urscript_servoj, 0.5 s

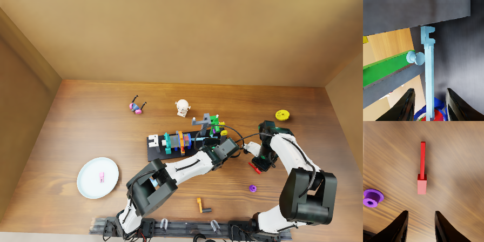R joints -7 98 64 -65 12 -49, 247 -313 69, -19 -18 -96, 67 -74 0, 29. L joints -53 116 80 -26 -35 48, 350 -75 85, 69 2 -73, -73 5 -68, 33. Camera 12 40 895, 49 1 -87, 3 -100 0
servoj([-0.1220, 1.7149, 1.1169, -1.1394, 0.2126, -0.8513]) # right
rq_move(178) # right
servoj([-0.9247, 2.0310, 1.3948, -0.4603, -0.6154, 0.8381]) # left
rq_move(166) # left

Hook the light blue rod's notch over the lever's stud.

rq_move(174) # right
servoj([-0.9211, 2.0363, 1.3796, -0.4528, -0.6197, 0.8385]) # left
rq_move(165) # left
